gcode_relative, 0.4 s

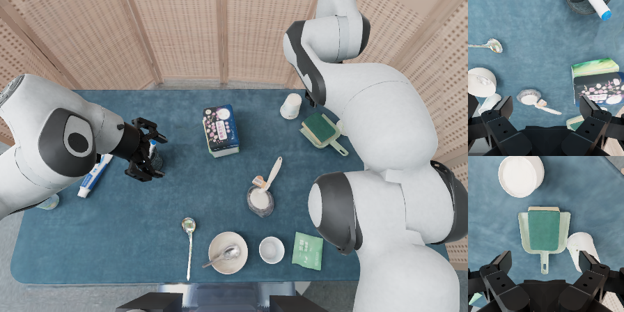R 709 -309 158, -26 -20 -94, 59 -81 1, 85. L 456 166 248, 3 -47 -88, 100 4 1, 85. Camera 230 -18 856, 36 0 -93, 2 -100 1

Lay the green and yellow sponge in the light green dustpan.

T1 G91 G1 X-0.4 Y-0.2 Z-0.3 A0.1 B0.2 C0.0 S85.0
